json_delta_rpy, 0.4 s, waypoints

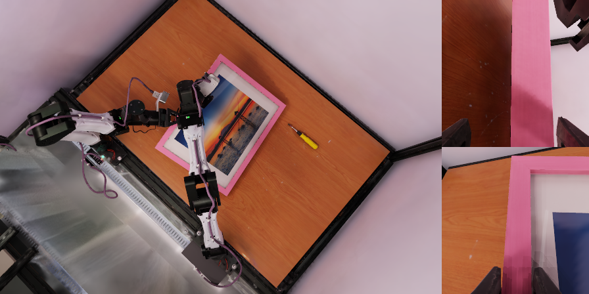R 426 143 147, 76 34 -55, 16 -92 -36, 20. L 272 121 112, 70 -66 -28, 3 -36 93, 56. Camera 110 -227 1357, 14 13 -98, 67 -74 0

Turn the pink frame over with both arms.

{"right": {"position": {"x": 0.2, "y": 0.8, "z": -1.7}, "rotation": {"roll": -0.1, "pitch": 0.0, "yaw": 0.2}, "grip": 0.00}, "left": {"position": {"x": 9.4, "y": -0.6, "z": 13.4}, "rotation": {"roll": -2.2, "pitch": -2.0, "yaw": 2.7}, "grip": 0.15}}
